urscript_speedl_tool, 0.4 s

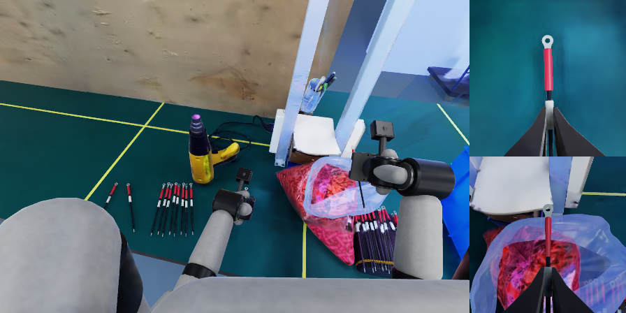R 337 451 421, 10 66 74, 99 3 -15, 6. L 30 660 432, 17 82 55, 95 1 -31, 6. Base. Camera 690, 1 71 70, 100 -2 0

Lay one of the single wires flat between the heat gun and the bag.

speedl(in_tool([0.000, 0.116, -0.034, -0.19, -0.01, 0.14]), a=5) # right
rq_move(255) # right
speedl(in_tool([-0.006, 0.002, 0.020, 0.00, 0.02, -0.01]), a=5) # left
rq_move(255) # left
set_base([0.000, 0.000, 0.002])
